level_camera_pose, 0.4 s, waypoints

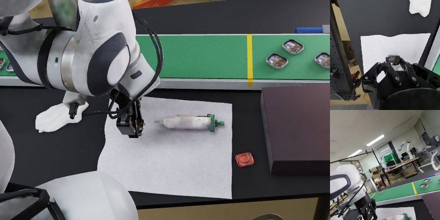R -142 691 545, 0 100 -1, 10 1 100, 46. Camera 748, -8 76 64, 99 11 0
R465673386500600499510501600046

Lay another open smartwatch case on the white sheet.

R465679385500600500512500599006
